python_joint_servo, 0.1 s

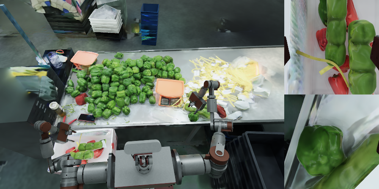R joints 157 -58 -108 -56 50 132 -104, 508 -477 137, -23 23 -95, 94 32 -15, 83. L joints -101 -54 67 -116 -75 129 68, 335 572 139, 1 -44 -90, -100 0 -1, 72. Camera -134 -2 1368, 57 -2 -82, -7 -100 -3
right.servo_j([2.740, -1.008, -1.886, -0.979, 0.867, 2.312, -1.808])
right.gripper.move(0.083)
left.servo_j([-1.757, -0.946, 1.175, -2.026, -1.308, 2.260, 1.186])
left.gripper.move(0.072)

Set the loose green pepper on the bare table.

right.servo_j([2.751, -0.982, -1.897, -0.925, 0.845, 2.324, -1.922])
right.gripper.move(0.084)
left.gripper.move(0.071)
